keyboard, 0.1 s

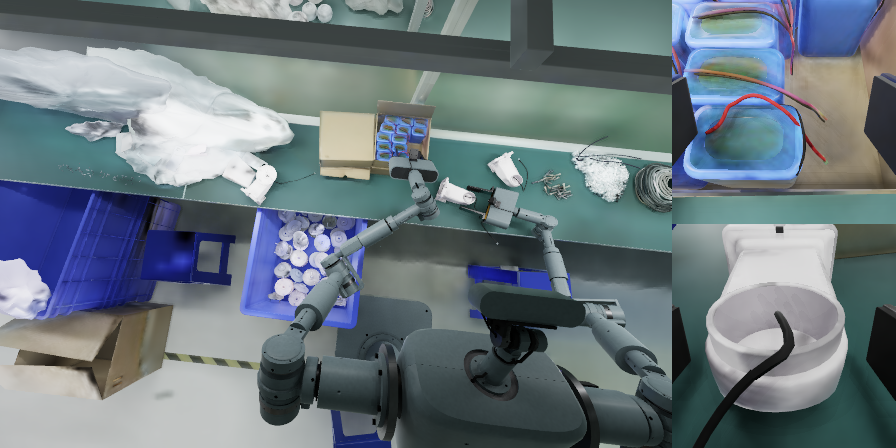R 546 1117 303, -90 24 37, 39 1 92, 88. L 272 993 441, 8 69 72, 99 0 -12, 80. Camera 1560, 0 99 17, 100 0 0

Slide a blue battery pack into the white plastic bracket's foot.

R> a1 f1 x1 L> x1
